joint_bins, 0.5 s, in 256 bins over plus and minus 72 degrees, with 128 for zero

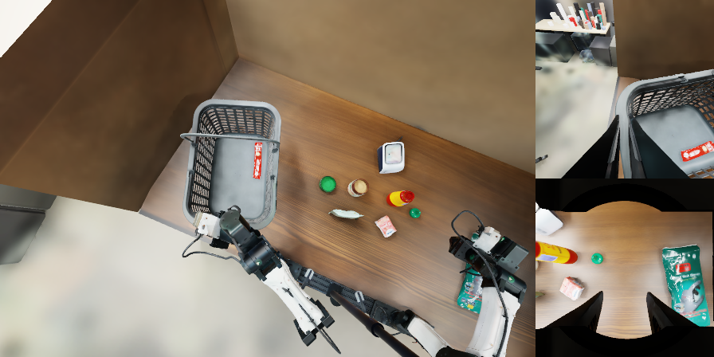R joints -9 81 69 -54 -3 -5, 329 -297 190, 41 -2 -91, -6 -100 0, 62. L joints 63 50 62 -51 -28 -21, 42 509 319, -10 83 -55, 99 13 0, 11. Camera 92 328 1199, 17 7 -98, 41 -91 0

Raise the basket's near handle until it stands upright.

128 128 128 128 128 128 154 124 131 125 131 118 120 26
